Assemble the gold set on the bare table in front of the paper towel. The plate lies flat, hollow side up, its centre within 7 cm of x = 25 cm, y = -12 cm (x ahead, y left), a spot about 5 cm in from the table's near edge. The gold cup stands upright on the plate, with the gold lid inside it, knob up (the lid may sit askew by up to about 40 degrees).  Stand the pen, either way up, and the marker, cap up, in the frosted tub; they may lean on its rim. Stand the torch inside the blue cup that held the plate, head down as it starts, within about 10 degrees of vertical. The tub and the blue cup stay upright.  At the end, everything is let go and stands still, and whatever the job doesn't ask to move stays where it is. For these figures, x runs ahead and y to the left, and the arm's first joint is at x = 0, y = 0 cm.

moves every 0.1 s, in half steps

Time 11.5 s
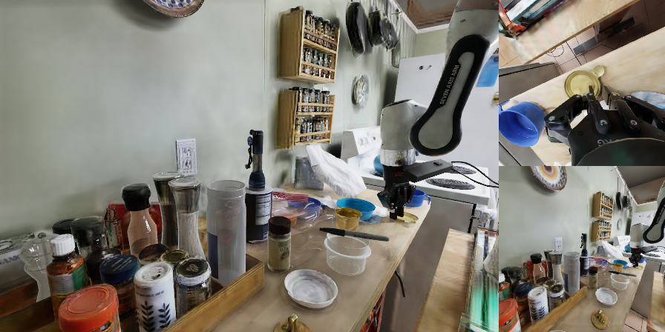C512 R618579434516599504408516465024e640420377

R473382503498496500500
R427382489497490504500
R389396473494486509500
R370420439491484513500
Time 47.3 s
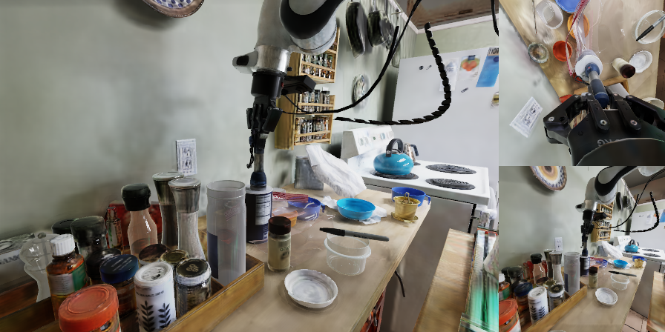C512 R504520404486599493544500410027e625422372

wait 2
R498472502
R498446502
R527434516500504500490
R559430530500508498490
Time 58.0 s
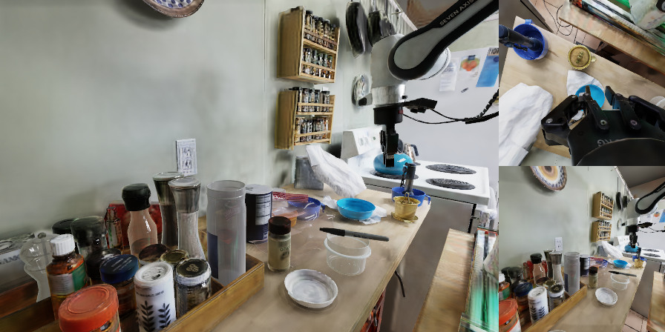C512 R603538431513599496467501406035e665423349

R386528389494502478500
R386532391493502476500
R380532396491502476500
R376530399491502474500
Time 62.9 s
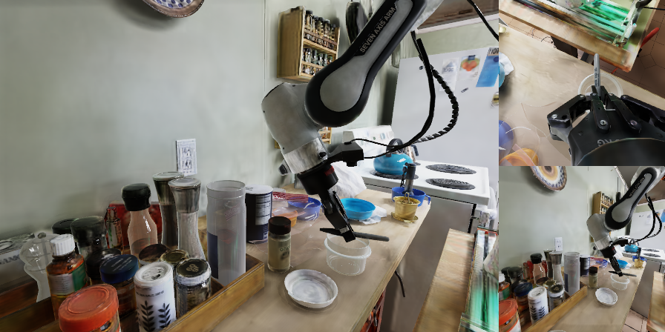C512 R555566375549586485470500405013e613426375

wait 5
R500468510511512508490
R500436518519524518490
R495424525531540529490
R494422527539550539490
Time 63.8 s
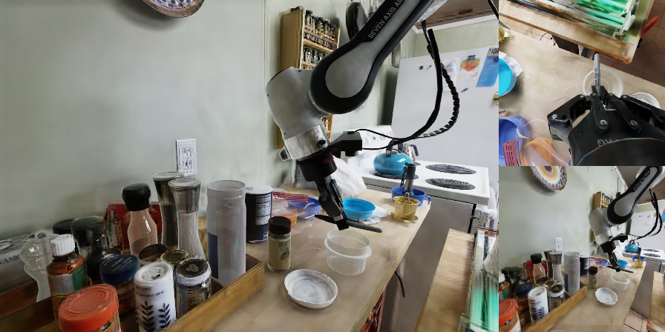C512 R552559379541591488460506409013e620423372

R497438524543556541490
R502452521542558543490
R505466517542558543490
R505474517543558541490
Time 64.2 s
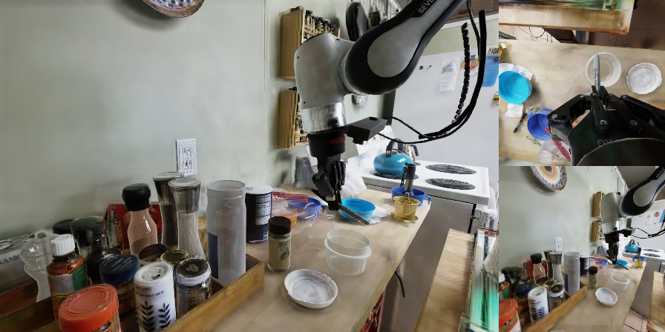C512 R549551383518598500435512425013e636419363

R505478513545558542490
R505478513545558542490
R507480514545558542490
R509480514546558544490
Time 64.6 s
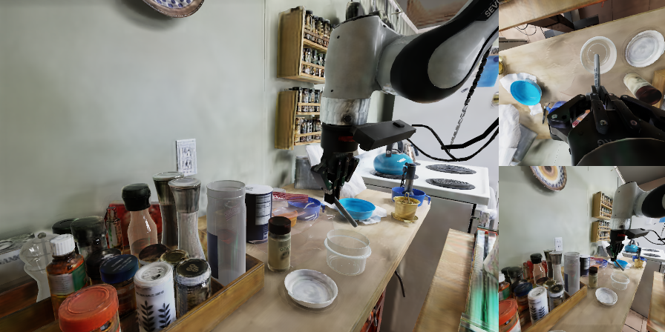C512 R547547384500598519415510448013e647419355

R510484512543554541490
R510488512539550539490
R512492513527536526490
R511498515515522515490
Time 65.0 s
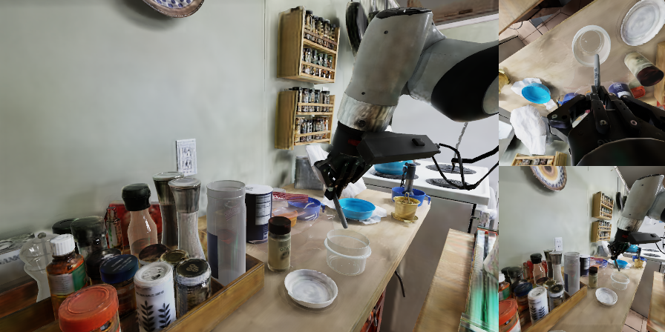C512 R547545384490593537405503468013e653421346

R509500514507514507490
R505504513503508505490
R504508511502506502490
R504510509502506502490
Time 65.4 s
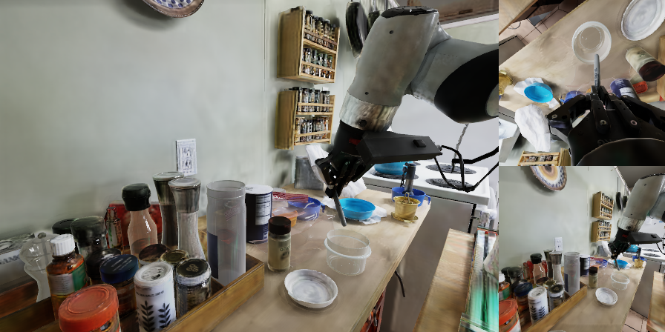C512 R548544385489592539404501471013e654422344

R505508505
R504506503
hold
hold
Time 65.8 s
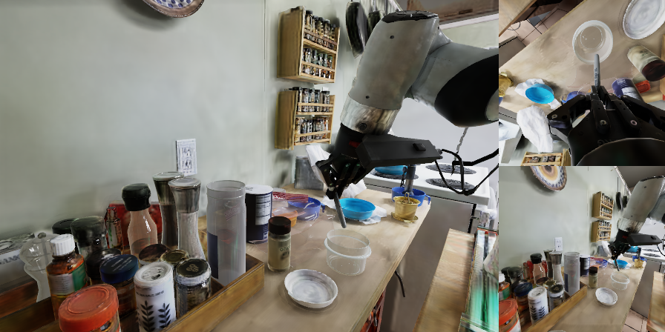C512 R548545386490591539404501473013e653422343

hold
hold
R499522496
R500546492
R503568486
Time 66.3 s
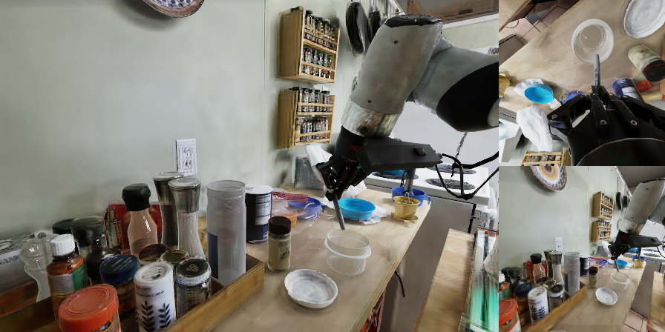C512 R548546386488591541404500472013e653422342

R504584480
R503586474
R502582470492500498490
R500568469492500498490
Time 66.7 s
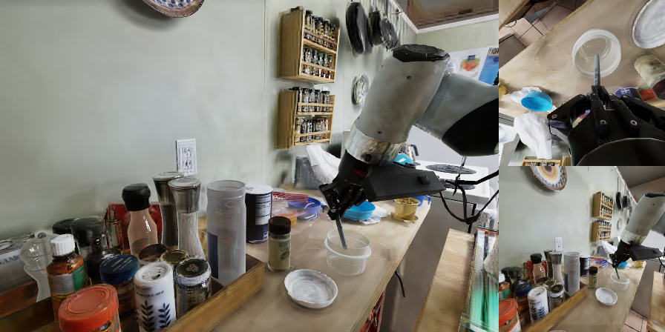C512 R550557384488590542404500472013e644422343

R498556469492500498490
R497546473492500498490
R497538475492502498490
R494526480494502499490
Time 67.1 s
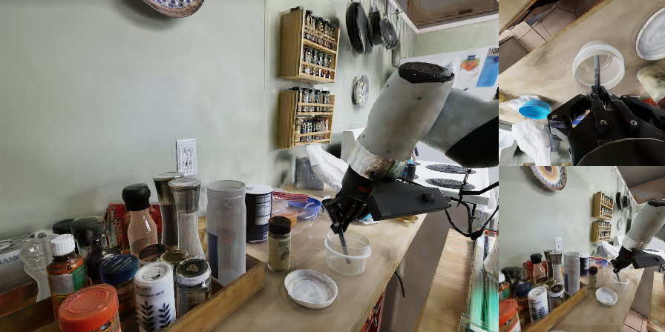C512 R551564381488590542404501471013e638422345

R491516484494502499490
R489508485494500499490
R488504489494500499490
R488504489494500499515
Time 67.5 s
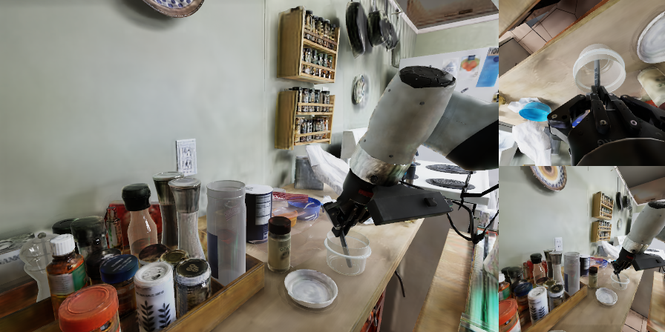C512 R551565380488590541404500472013e636422346

R488504489494500499515
R489504492494500499515
R493504494496500499506
R498504498
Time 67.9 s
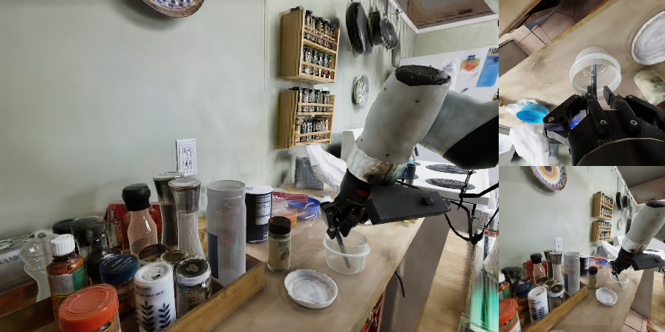C512 R550566379488591539404500472028e635421347

hold
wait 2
R502496502
R502496502
R502496502e503498505
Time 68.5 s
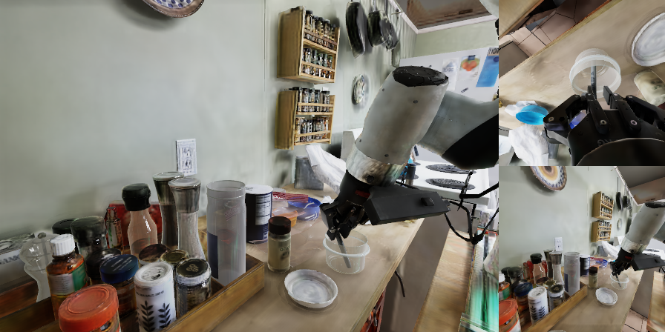C512 R550566379488592539404500471027e634421348

R502496502e503498505
hold
hold
R504502499
